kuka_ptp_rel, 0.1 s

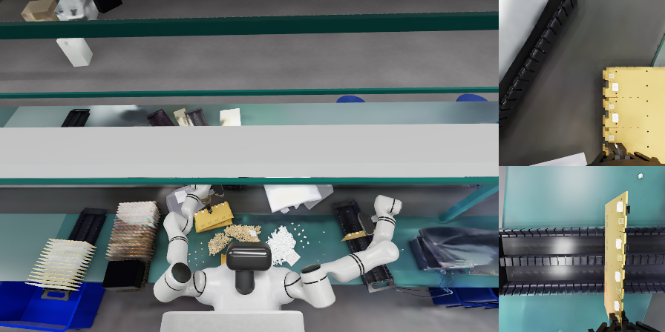R joints 28 54 -104 -41 -109 -80 50, 297 -637 140, 5 -24 -97, 97 23 -1, 6. L joints -64 -100 96 33 137 85 -128, 444 233 39, 5 2 -100, -92 -39 -5, 6. Camera -126 -41 1346, 55 3 -83, 2 -100 -3

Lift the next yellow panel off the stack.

R: PTP_REL {A1 0.11, A2 0.07, A3 -0.03, A4 0.15, A5 0.01, A6 0.02, A7 -0.04}
R: GRIP(0.0)
L: GRIP(0.0)
